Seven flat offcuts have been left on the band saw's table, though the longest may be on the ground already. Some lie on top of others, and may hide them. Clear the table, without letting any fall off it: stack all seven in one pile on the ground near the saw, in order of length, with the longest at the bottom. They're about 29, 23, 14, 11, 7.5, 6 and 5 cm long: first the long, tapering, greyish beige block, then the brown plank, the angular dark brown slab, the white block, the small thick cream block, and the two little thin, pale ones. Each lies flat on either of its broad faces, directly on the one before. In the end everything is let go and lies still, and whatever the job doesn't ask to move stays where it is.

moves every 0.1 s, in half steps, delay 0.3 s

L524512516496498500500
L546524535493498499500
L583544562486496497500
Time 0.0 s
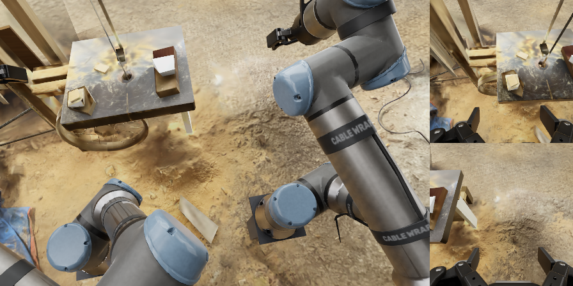C567 R548637378491588546599502517087 L376633348492587549599501513087

L613562584481494495500
L637574600478492494500
L652580609476492494500
L660582615476492494500
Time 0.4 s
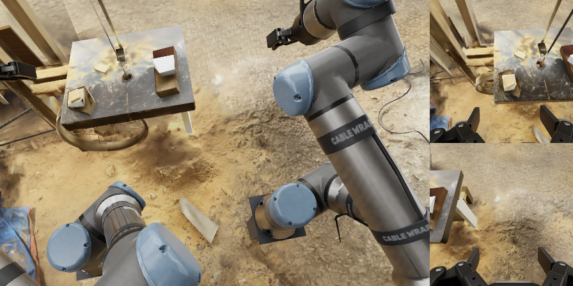C567 R548637378491588546599502517087 L380635352493588547599501514087

L663582618476492494500
L666584619474490495500
L666584619474490495500
L666584619474490495500
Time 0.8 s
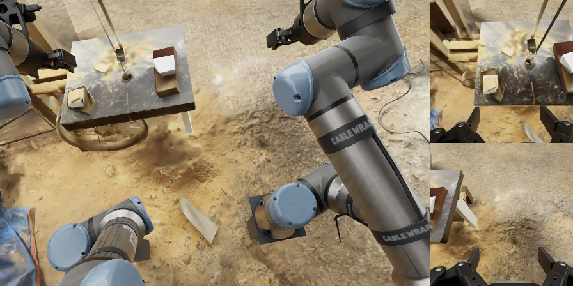C567 R548637378491588546599502517087 L397645365494593537599499517087

L666584619474492493500
L666586619474492493500
L665586617474492493500
L665586617474492493500
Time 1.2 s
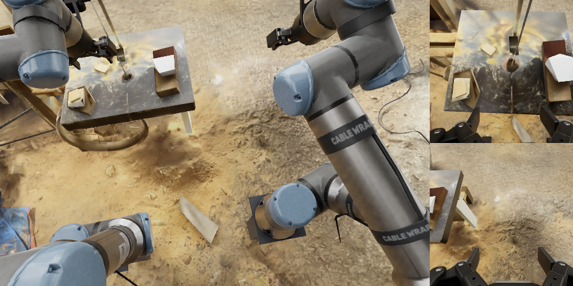C567 R548637378491588546599502517087 L417655379495596527598499521087

L665586615474490493500
L649578604476492494500
L634570593479492496500
L595552565486494497500
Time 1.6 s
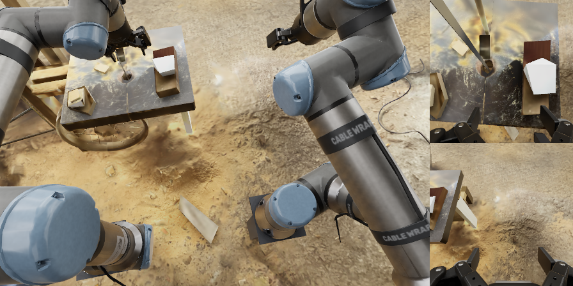C567 R548637378491588546599502517087 L437665393498599516597498524087

L562534542490496497500
L535520523
L518510512
L509504505
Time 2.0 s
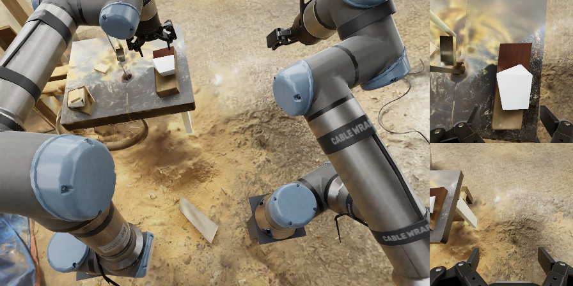C567 R548637378491588546599502517087 L452673405499600507596499528087

L505502502
hold
hold
hold
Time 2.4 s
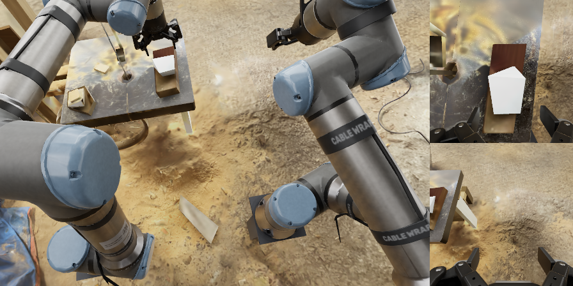C567 R548637378491588546599502517087 L455675407500600506596499528087

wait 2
L497522499
L497544499
L496562500
L496574500498502501500
L496576501
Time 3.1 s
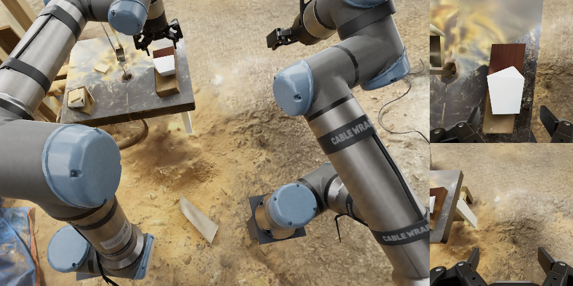C567 R548637378491588546599502517087 L456675407500600506596499528087

L496576501
L497572503
L497568503
L497560503
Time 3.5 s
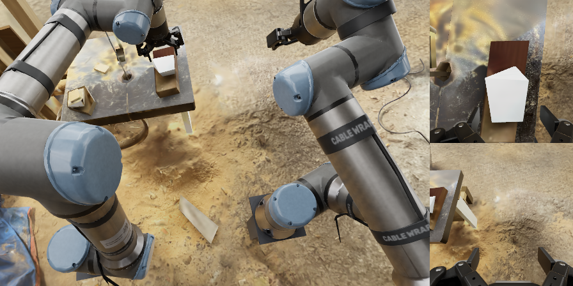C567 R548637378491588546599502517087 L456683407500600505596499528087

L496554501
L496538501
L496526501
L496516501
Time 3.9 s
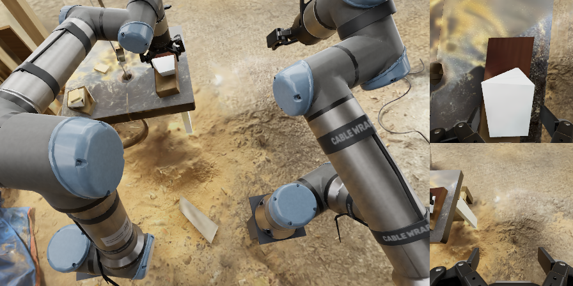C567 R548637378491588546599502517087 L456691407500600505596499528087

L496508501
L496506500
L497504499
hold
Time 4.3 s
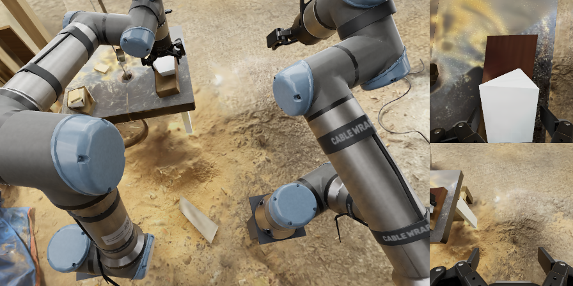C567 R548637378491588546599502517087 L456694407500600505596499528087

hold
hold
hold
hold
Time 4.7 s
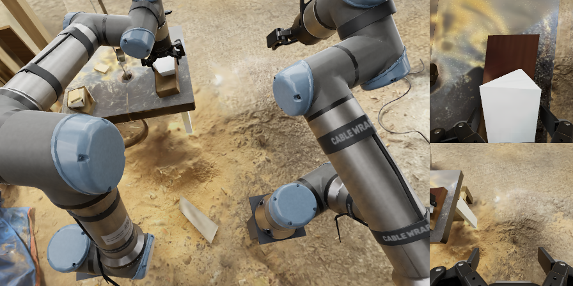C567 R548637378491588546599502517087 L455695407500600505596499528087

L501496502
L501496502
L501494502500500500460
L501492502500500500460
L501490502500500500460
L501490502
L498462505500500500460
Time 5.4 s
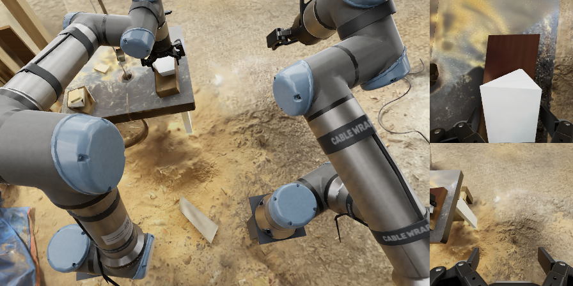C567 R548637378491588546599502517087 L455695407500600505596499528087

L497432508502500499460
L478416487502504499460
L458408465502510499460
L427436419503518497490
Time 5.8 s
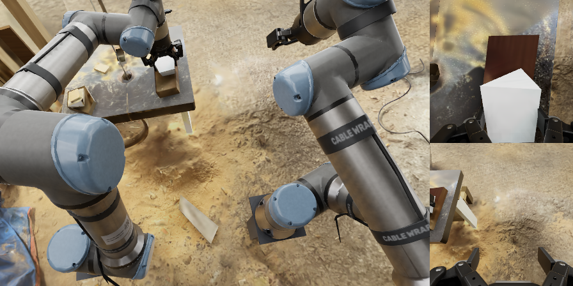C567 R548637378491588546599502517087 L455694407500600504596499528071

L399468383502524495490
L380498352502530495490
L370516337502532495490
L377524344502532495490
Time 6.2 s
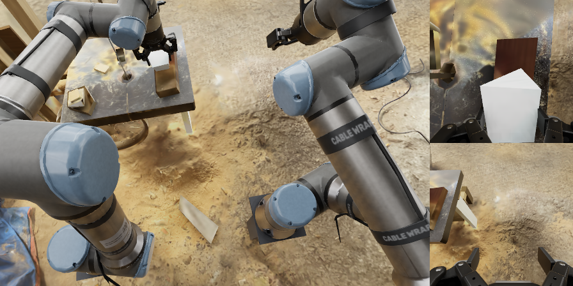C567 R548637378491588546599502517087 L450684404500600505597499524071

L389526357502528495490
L422520398502520495490
L450512434501514497490
L474506463501508497490
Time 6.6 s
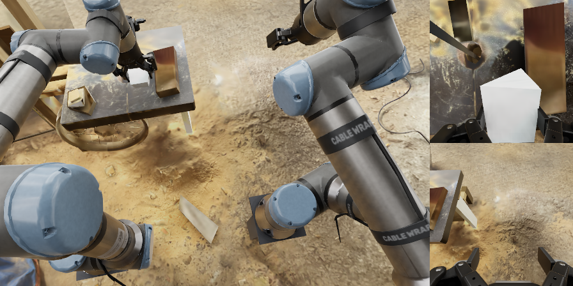C567 R548637378491588546599502517087 L435685385503600505599497512071

L489502483
L495500493
hold
hold
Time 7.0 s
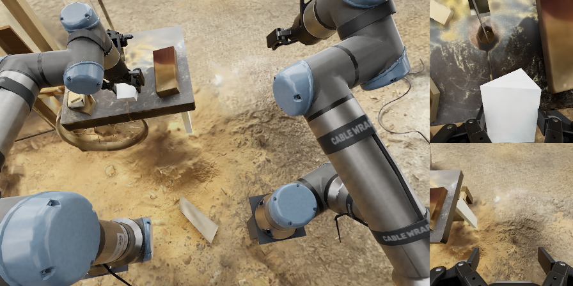C567 R548637378491588546599502517087 L428687376505600505600495505071

hold
hold
hold
hold
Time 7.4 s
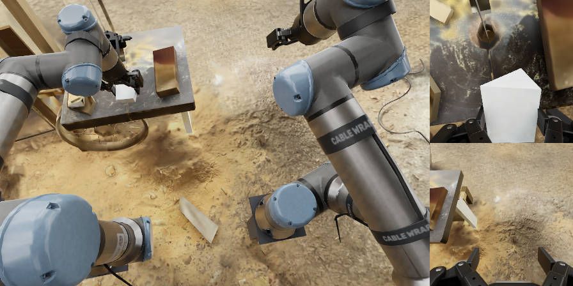C567 R548637378491588546599502517087 L427687375505600506600495504071

L501510523
L499522546
L499538550
L499552546
L499558530
L502560516
L501554504
